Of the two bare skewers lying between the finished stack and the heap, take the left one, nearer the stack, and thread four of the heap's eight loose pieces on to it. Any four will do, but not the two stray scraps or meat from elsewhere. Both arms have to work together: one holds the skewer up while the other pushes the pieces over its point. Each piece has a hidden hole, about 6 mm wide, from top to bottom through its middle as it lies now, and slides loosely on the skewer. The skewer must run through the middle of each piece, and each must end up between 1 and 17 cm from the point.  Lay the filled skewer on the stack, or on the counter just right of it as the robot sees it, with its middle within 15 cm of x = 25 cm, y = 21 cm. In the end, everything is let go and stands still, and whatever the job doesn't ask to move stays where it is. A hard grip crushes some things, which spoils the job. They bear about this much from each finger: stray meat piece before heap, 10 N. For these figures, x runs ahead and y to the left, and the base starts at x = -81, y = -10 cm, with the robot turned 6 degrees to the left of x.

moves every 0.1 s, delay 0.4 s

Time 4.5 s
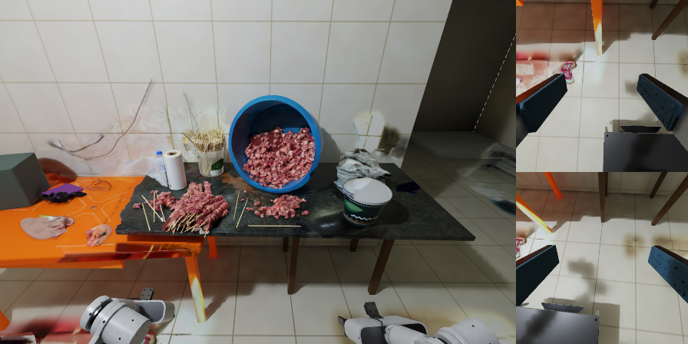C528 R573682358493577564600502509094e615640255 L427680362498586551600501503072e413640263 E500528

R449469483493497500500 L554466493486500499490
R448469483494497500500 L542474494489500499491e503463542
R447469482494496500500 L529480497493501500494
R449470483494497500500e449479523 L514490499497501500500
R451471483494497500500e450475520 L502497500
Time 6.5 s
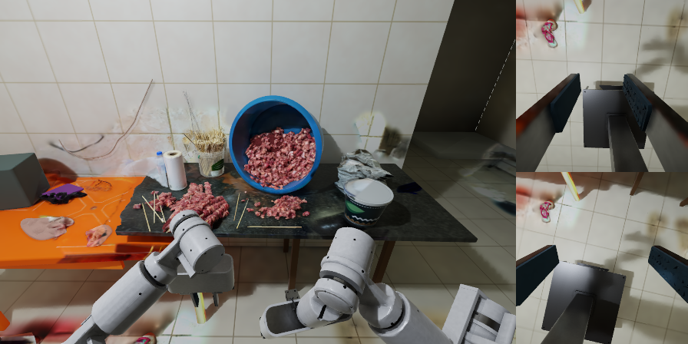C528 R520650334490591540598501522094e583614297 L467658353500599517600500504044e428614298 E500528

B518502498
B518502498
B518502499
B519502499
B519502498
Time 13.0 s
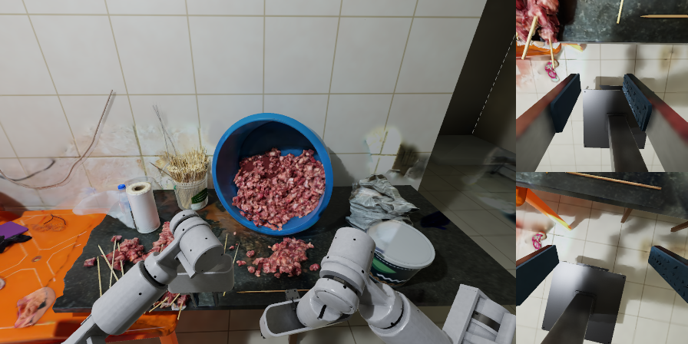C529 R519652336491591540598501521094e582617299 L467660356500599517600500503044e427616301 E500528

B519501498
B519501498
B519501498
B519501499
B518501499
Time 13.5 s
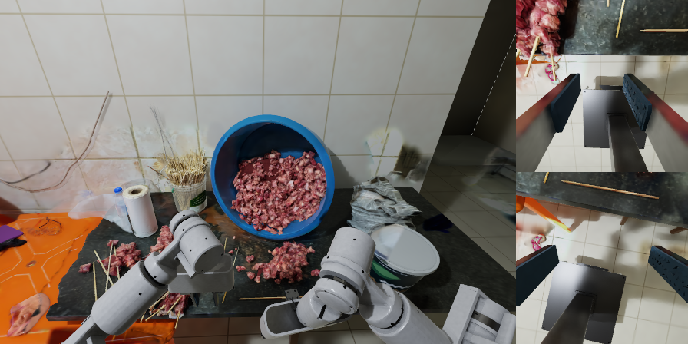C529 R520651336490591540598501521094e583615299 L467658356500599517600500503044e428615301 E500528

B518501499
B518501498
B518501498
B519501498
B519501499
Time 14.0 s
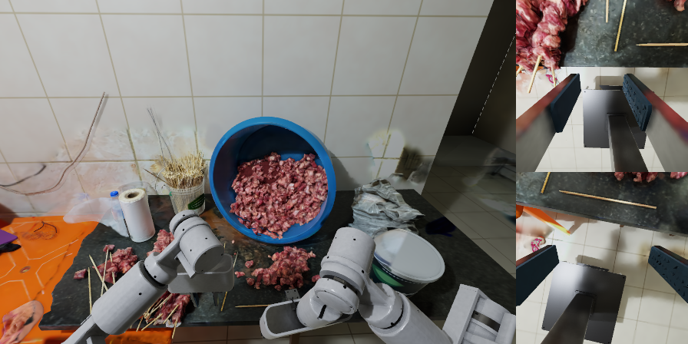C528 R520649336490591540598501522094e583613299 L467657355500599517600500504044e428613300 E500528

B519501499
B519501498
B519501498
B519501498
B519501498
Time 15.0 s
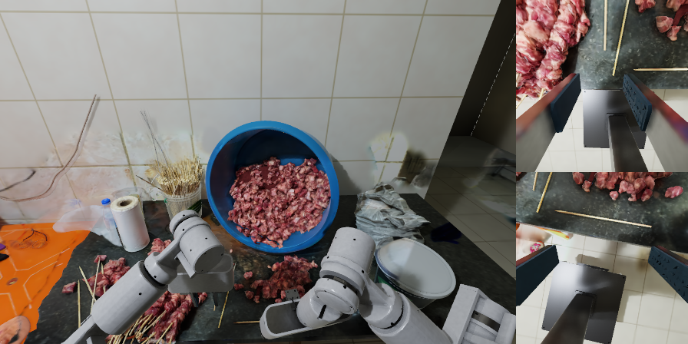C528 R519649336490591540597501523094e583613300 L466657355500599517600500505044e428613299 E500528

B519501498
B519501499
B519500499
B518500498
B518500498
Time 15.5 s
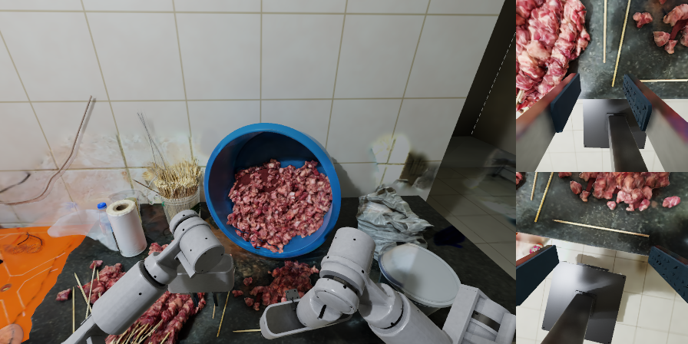C528 R521650331491591540598501521094e584614294 L468657351500599517600500503044e428614296 E500528

B518500498
B519500498
B519500498
B519500499
B519500499
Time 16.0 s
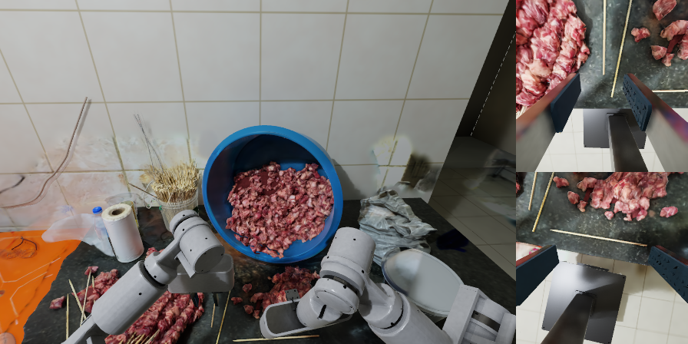C529 R519652336491591540598501521094e583617298 L467660356500599517600500503044e427616301 E500528

B519500499
B519500498
B519500498
B519500498
B518500499
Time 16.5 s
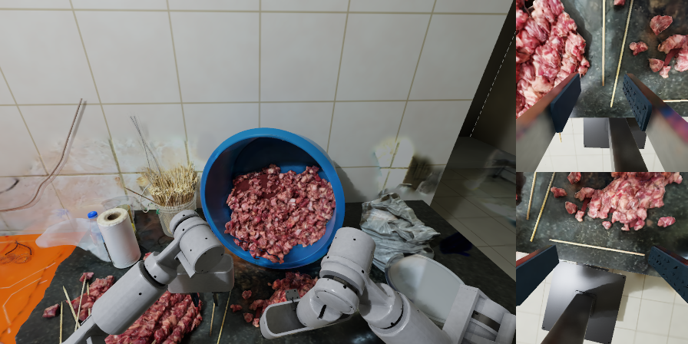C528 R519649338490591540598501522094e582613301 L466656357500599517600500504044e427613301 E500528

B518500499
B518500498
B519500498
B519500498
B519500499
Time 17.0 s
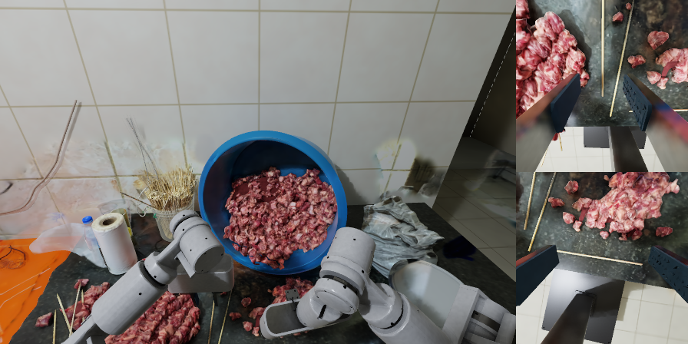C528 R520649335490591540598501522094e583613298 L467656354500599517600500504044e428612299 E500528

B519500499
B519500499
B514500499
B509499499
hold
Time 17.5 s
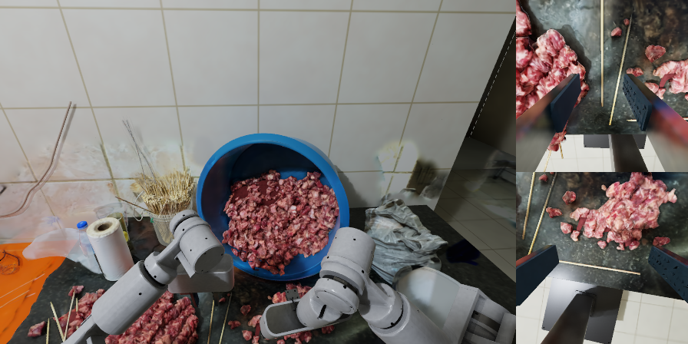C528 R518651337491591540598501521094e581615299 L465659357500599517600500503044e425615301 E500528

hold
hold
hold
E500639
E500639
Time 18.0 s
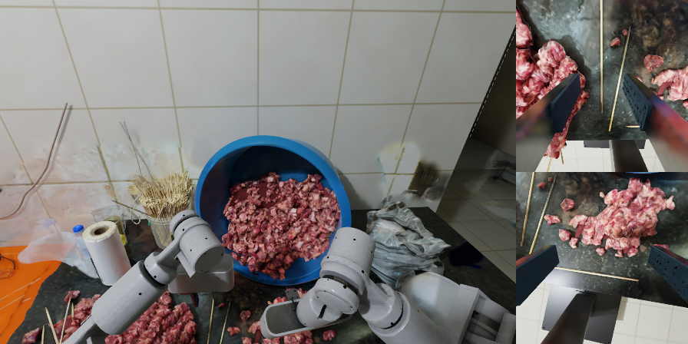C529 R520650336490591540597501523094e584614300 L467658354500599517600500505044e428614299 E500530

E500594
E500526
hold
hold
L500513503497500500492
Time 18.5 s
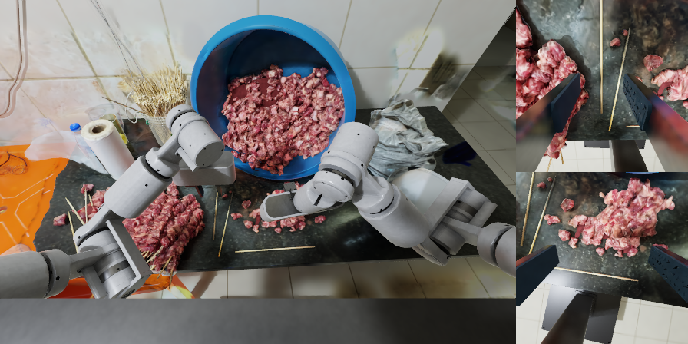C551 R518646331490591540598501522094e582610294 L466653350500599517600500504044e426609295 E500551

L499526507494499499492
L498539510492499499483
L498549512490500500485e489483517
L498540510491500500487e490479519
L498525509494500499492
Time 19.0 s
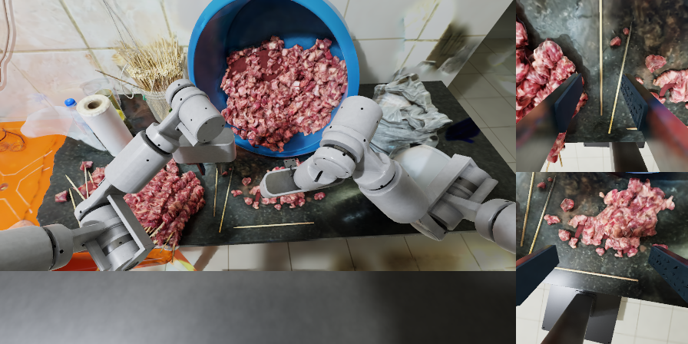C555 R519642334490591540598501522094e583606297 L467654354500599514600499504039e427605299 E500556

L499512505
hold
hold
hold
L501500499
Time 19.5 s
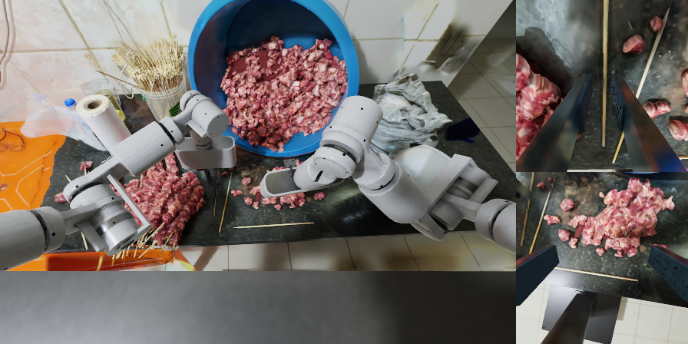C555 R519642334490591540598501522094e583606297 L465673359501600500600499505019e424598305 E500556

L502501500
L502502500
L501502500501500501500e494496505
L501502500e491494506
L500502500
L500502500
L500502500
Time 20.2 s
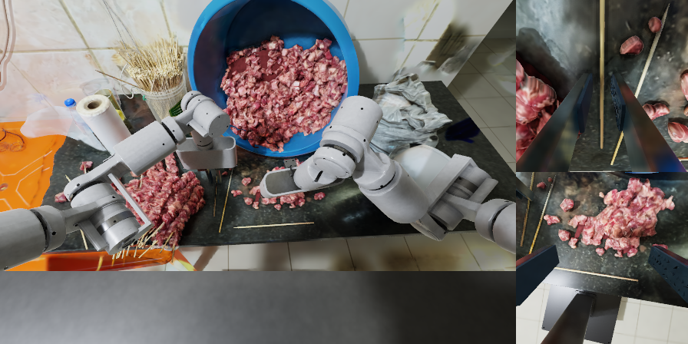C555 R519642334490591540598501522094e583606297 L466674359501600500600499504019e425597305 E500556

L500502500
L500502499e494495505
L500503499e493494505
L499502501
L500502500
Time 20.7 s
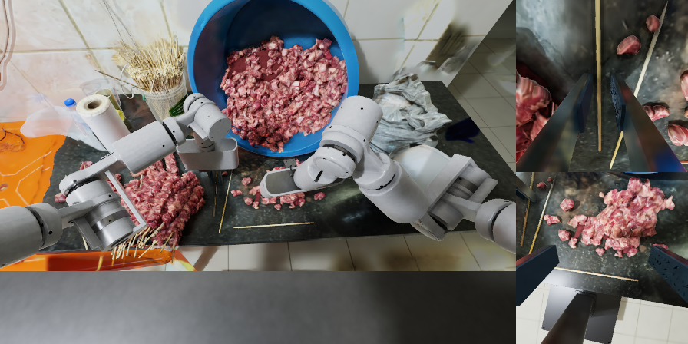C555 R519642334490591540598501522094e583606297 L467675360501600500600499504019e423596307 E500556

L500502500
L500502500
L500502500
L500503500
L500503500
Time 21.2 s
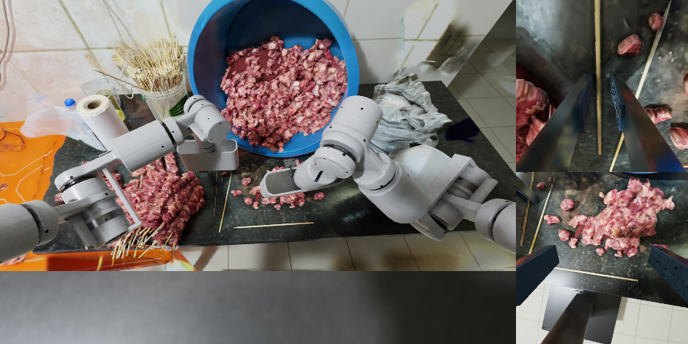C555 R519642334490591540598501522094e583606297 L467676359501600500600499504019e421595308 E500556

L500500500
L500500500
L500500499
L500499499
hold
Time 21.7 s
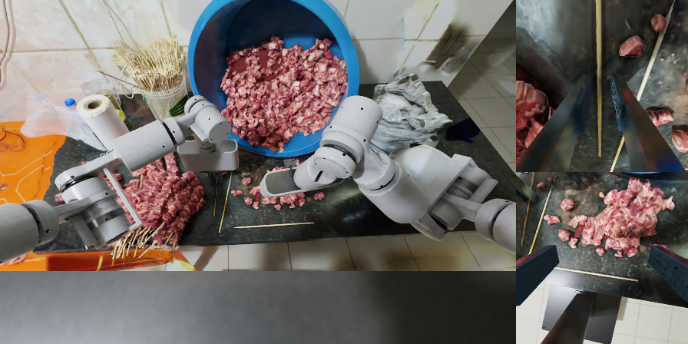C555 R519642334490591540598501522094e583606297 L467676360500600500600500504019e422595308 E500556

hold
hold
L498500500500500500494
L497500500500500500494
L498500500500500500485
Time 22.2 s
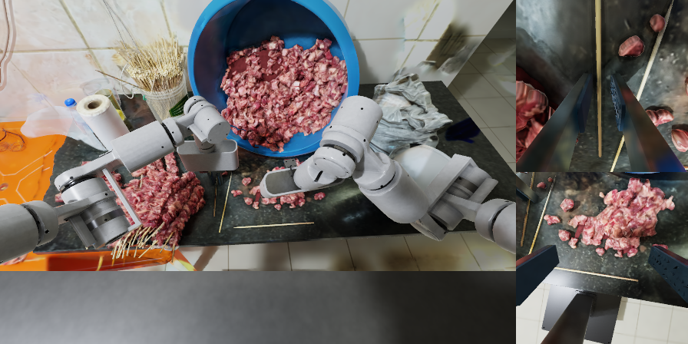C555 R519642334490591540598501522094e583606297 L467676360501600501600499504019e421595308 E500556

L499500500500500500486
hold
hold
hold
hold
R502506512500498499491 L500487500
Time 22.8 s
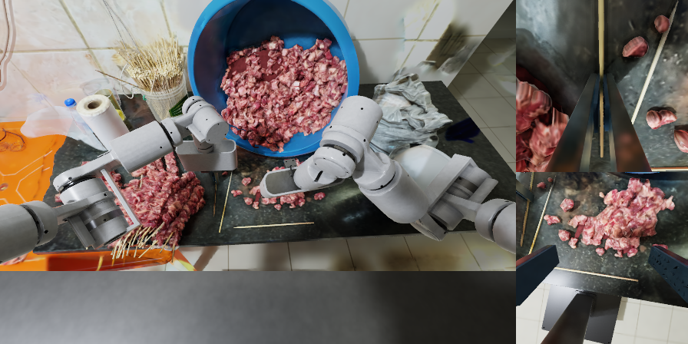C555 R519642334490591540598501522094e583606297 L466676360501600501600499504003e420595308 E500556

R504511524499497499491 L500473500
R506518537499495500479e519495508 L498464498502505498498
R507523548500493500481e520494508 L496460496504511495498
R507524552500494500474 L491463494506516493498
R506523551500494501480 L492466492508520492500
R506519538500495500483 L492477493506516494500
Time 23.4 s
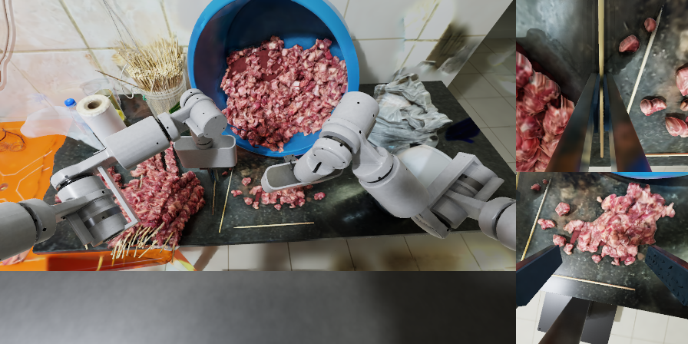C555 R520646341490592539597500525083e585605298 L466669359501600501600499502003e418595309 E500556

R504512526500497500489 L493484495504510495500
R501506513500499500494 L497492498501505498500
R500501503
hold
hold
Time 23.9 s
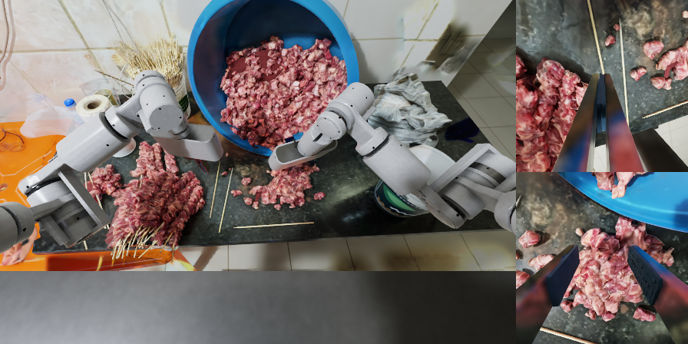C555 R524657366486592537593500536048e591603302 L462651356515598510596488473000e403598308 E500556

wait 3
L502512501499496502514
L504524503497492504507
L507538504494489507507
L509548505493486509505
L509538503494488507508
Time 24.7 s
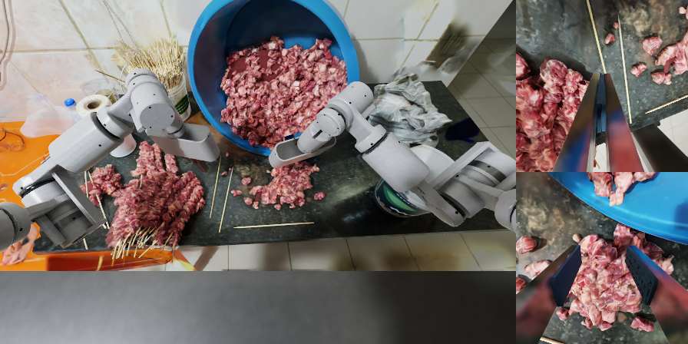C555 R524658368485592537593500537045e591602303 L461651356515598510595488472003e402598308 E500556

L507526503496492504500
L504512502498496502500
L502502500
hold
hold
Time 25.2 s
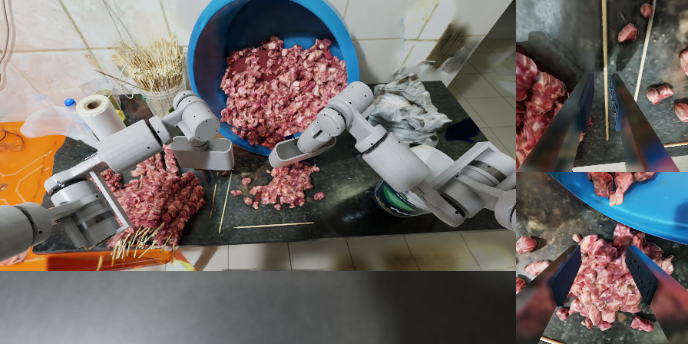C555 R524658368485592537593500537045e591602303 L465671357502600501600498493016e416597308 E500556

hold
L500501500
L501502500
L501502500
L501502500
L500502500
L500502500
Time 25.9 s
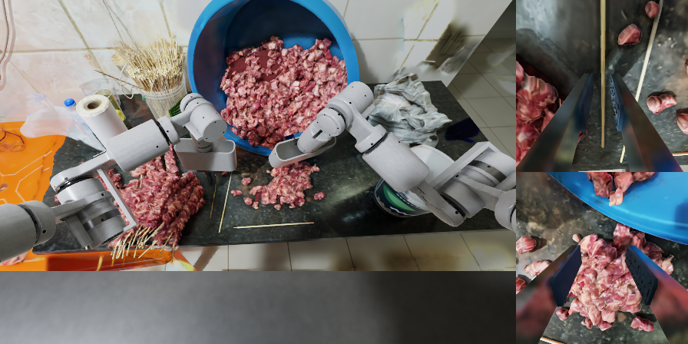C555 R524658368485592537593500537045e591602303 L466674358501600500600499495017e419595308 E500556

L500503500
L500503500
L500502500
L500502500
L500502500
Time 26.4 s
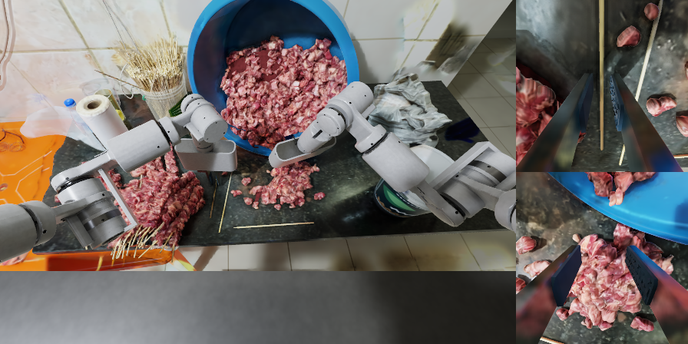C555 R524658368485592537593500537045e591602303 L466674358501600500600499495017e419595308 E500556

L500502500
L500503501
L500503500
L500502500
L500502500
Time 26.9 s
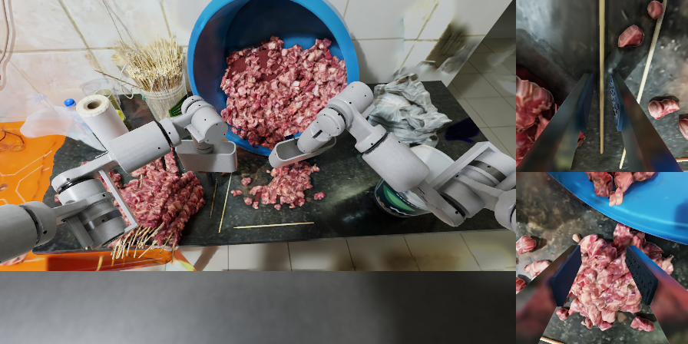C555 R524658368485592537593500537045e591602303 L466675358501600500600499496017e419596308 E500556

L500500500
L500500500
L500500500
L499499500
L500499499
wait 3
L498500500500500500495
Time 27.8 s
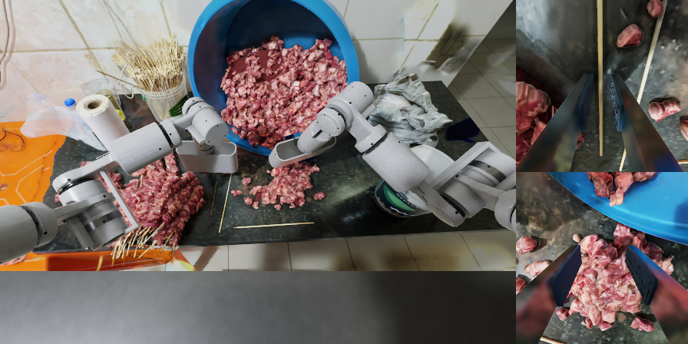C555 R524658368485592537593500537045e591602303 L466676358501600500600499495017e420596308 E500556

L498500500500500500495
L499500500500500500485
L499500500500500500487
hold
hold
hold
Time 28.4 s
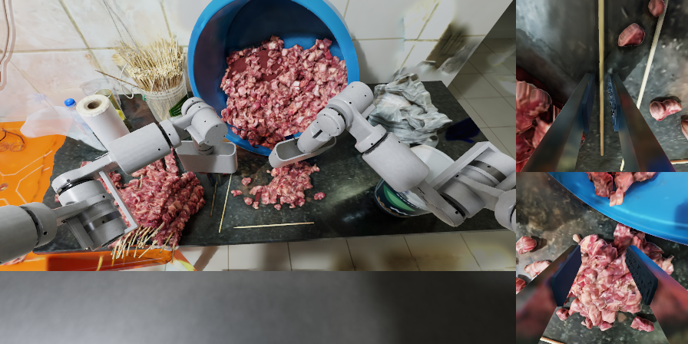C555 R524658368485592537593500537045e591602303 L466676358501600501600499495009e419596308 E500556

hold
L500487500
L500474500
L498465499502505498498
L495460497504510495498
L493462495506515493498
L490466493507519492498
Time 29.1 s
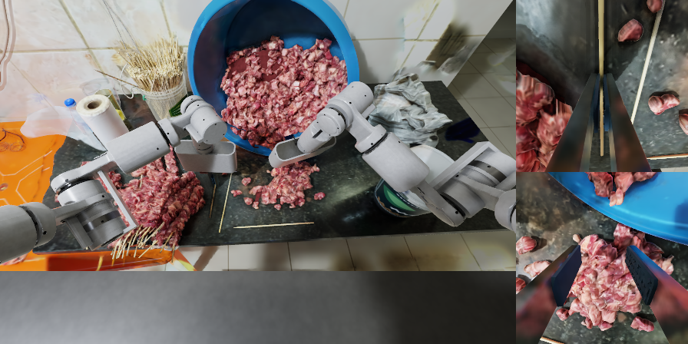C555 R524658368485592537593500537045e591602303 L466673357501600500600499495003e417596308 E500556

L491475494505515493498
L493484496504510495498
L497492498502505498498
L500498499
hold
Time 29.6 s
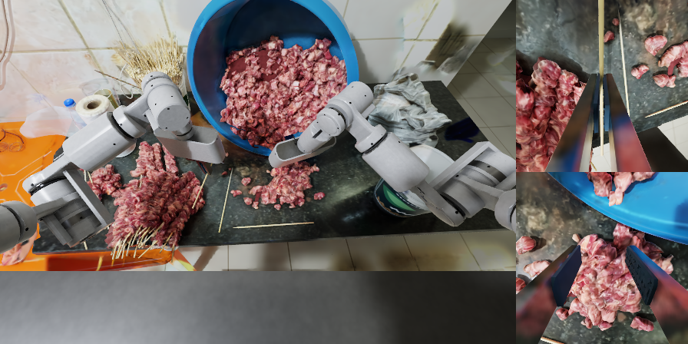C555 R523658368485592537593500537045e591602303 L463653355513599508595490470003e405598309 E500556

hold
hold
hold
hold
hold
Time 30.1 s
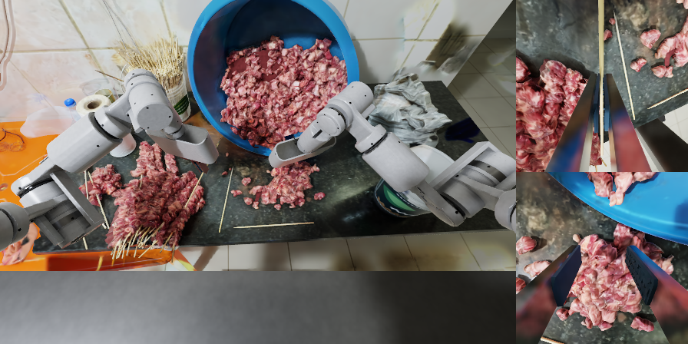C555 R524658368485592537593500537045e591602303 L461650354516598509592488464003e400598308 E500556

hold
hold
hold
hold
hold
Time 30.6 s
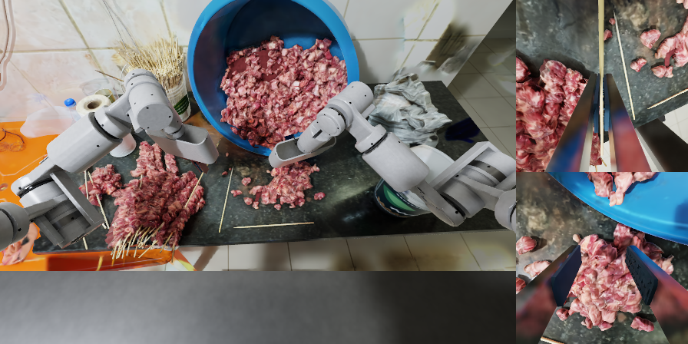C555 R524658368485592537593500537045e591602303 L461650354516598509592488464003e400598308 E500556

hold
hold
hold
hold
hold
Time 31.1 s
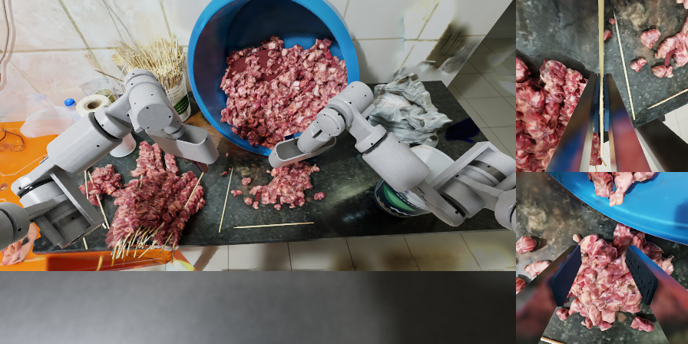C555 R524658368485592537593500537045e591602303 L461650354516598509592488464003e400598308 E500556

hold
R500511501 L498498499502506497498
R500521502 L496496497504511494498
R500520501 L493494495507516492498
R500515500 L492492493509522490498
R500513500 L491492492508523489498
R500512500 L491493493508522489498
